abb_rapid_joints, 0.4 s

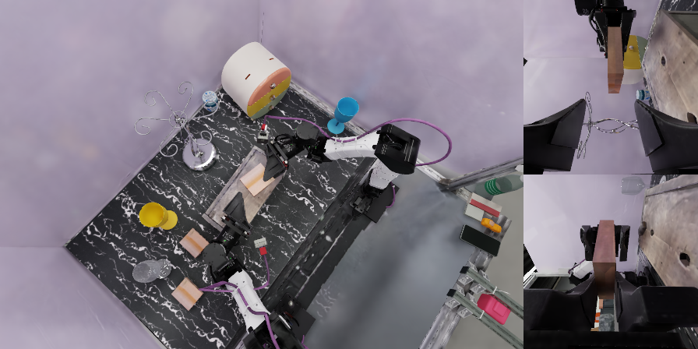R joints 17 97 47 51 -55 91, 332 -33 236, 31 95 -1, -1 -1 -100, 21. L joints -13 91 42 51 73 86, 345 72 244, 7 -100 1, -3 -1 -100, 70. Camera 207 161 1056, 16 -23 -96, -79 -62 1
T_ROB_R: MoveAbsJ [17.5,96.6,46.6,50.7,-54.7,91.4], vmax, fine, tool0;
T_ROB_R: g_MoveTo 20.7;
T_ROB_L: MoveAbsJ [-12.7,91.2,42.2,51.1,73.3,86.2], vmax, fine, tool0;
T_ROB_L: g_MoveTo 70.4;

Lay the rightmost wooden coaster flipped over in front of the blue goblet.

T_ROB_R: MoveAbsJ [17.5,96.6,46.6,50.4,-54.7,91.3], vmax, fine, tool0;
T_ROB_R: g_MoveTo 0.0;
T_ROB_L: MoveAbsJ [-18.4,93.8,44.7,49.4,66.2,90.0], vmax, fine, tool0;
T_ROB_L: g_MoveTo 69.6;
